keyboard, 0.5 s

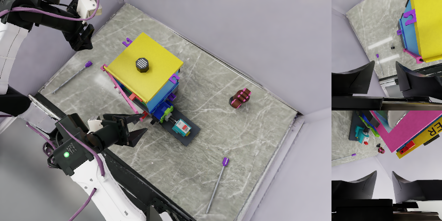R -84 575 105, 54 66 53, -15 -54 83, 49. L -284 564 415, 42 84 34, 50 10 -86, 68. Camera 883, 0 97 25, 100 0 0

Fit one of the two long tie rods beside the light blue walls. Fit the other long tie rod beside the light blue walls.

R> d33 r1 s9 i3 e9 j5 L> a22 f50 w16 k6 q3 j7
